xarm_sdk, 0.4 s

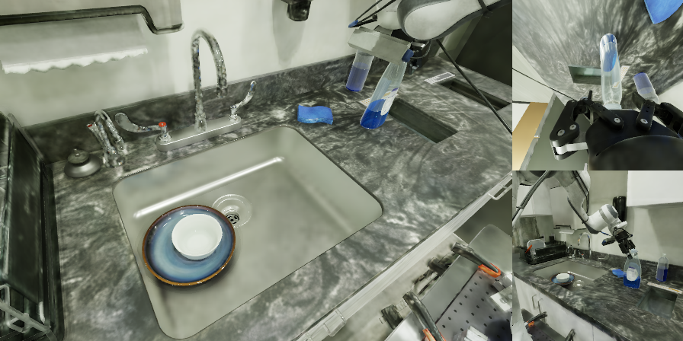R 593 -235 188, -1 -58 -81, 100 1 -1, 88. Camera 253 533 479, 54 -47 -70, -60 -80 7
arm.set_servo_cartesian([592.9, -234.6, 188.1, -179.0, 35.5, 90.9])
arm.set_gripper_position(850)

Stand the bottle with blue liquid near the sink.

arm.set_servo_cartesian([592.3, -236.5, 183.8, -180.3, 34.9, 90.8])
